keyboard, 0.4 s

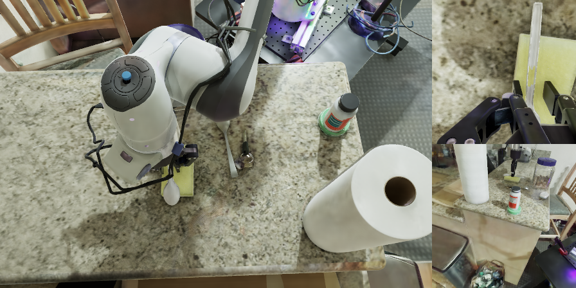R -104 697 215, 1 100 -1, 99 -1 11, 30. Camera 733, 0 93 36, 100 0 0

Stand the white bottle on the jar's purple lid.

> d10 r28 w3 x1
